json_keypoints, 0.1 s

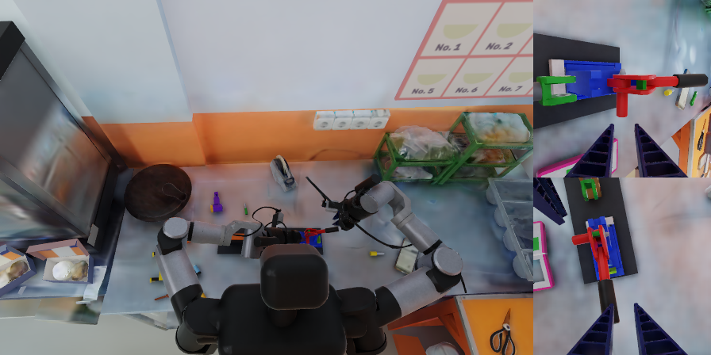R 381 -256 187, 11 39 -91, 98 -22 2, 22. L 327 -122 130, 25 -69 -68, -3 -71 71, 23. Camera -100 49 1320, 53 -3 -85, -5 -100 1
{"right": {"points": [368.7, -303.4, 296.8, 360.7, -251.7, 186.7, 402.1, -261.1, 187.6]}, "left": {"points": [297.1, -39.5, 211.3, 326.6, -137.3, 144.9, 328.0, -107.0, 114.6]}}

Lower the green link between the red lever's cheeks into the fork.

{"right": {"points": [372.2, -340.1, 305.5, 377.2, -283.4, 197.7, 416.1, -300.9, 198.8]}, "left": {"points": [297.3, -39.4, 211.4, 326.9, -137.1, 144.8, 328.3, -107.0, 114.8]}}
